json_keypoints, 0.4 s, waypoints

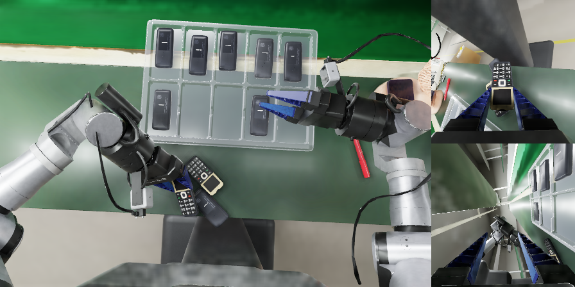R 351 -96 196, 23 97 2, -14 6 -99, 69. L 144 85 64, -53 -54 -65, -23 84 -50, 47. Camera 218 5 854, 5 0 -100, 5 -100 0
{"right": {"points": [323.0, -212.9, 193.5, 357.1, -98.7, 240.4, 344.6, -93.7, 152.2]}, "left": {"points": [208.5, 149.1, 142.1, 136.5, 112.7, 47.2, 152.2, 56.7, 80.4]}}

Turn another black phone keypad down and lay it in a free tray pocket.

{"right": {"points": [330.0, -203.4, 193.9, 369.8, -90.4, 239.7, 357.2, -85.9, 150.3]}, "left": {"points": [225.7, 135.9, 178.4, 189.1, 84.7, 73.3, 183.0, 47.4, 105.3]}}
